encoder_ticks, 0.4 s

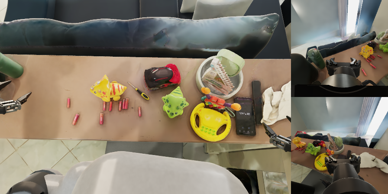R joints 41 -56 -64 124 56 -33 -51, 292 -447 182, 75 31 -58, 38 -93 -1, 89. L joints 134 -49 -114 -123 -51 35 49, 296 457 188, 77 -28 -57, -36 -93 -2, 89. Camera 115 -18 892, 28 3 -96, 13 -99 0
2516,1414,1315,3464,2687,1674,1463,89,3570,1487,755,648,1463,2442,2602,89

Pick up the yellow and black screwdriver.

2516,1414,1315,3464,2687,1674,1463,89,3563,1524,768,656,1463,2432,2605,89
